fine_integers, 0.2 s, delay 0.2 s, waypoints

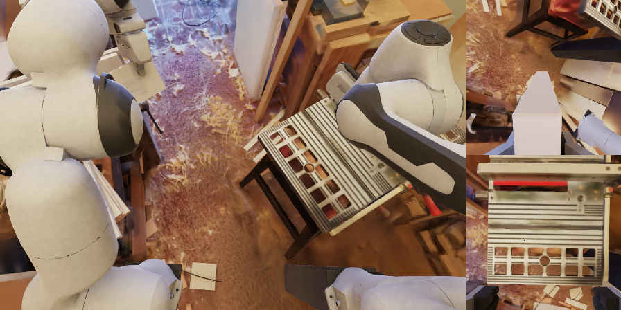R 400 -215 265, -1 -1 -100, -84 -55 1, 77. L 582 356 212, -55 -17 -81, -61 -58 54, 15. Camera 72 62 852, 37 2 -93, 4 -100 0
40017,-21456,26549,27576,-14888,-32,7678,58183,35583,21159,23993,-11371,-6276,1529

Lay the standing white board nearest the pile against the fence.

40104,-21399,26529,27547,-14986,-41,7794,58023,30335,21182,22232,-9116,-5946,0
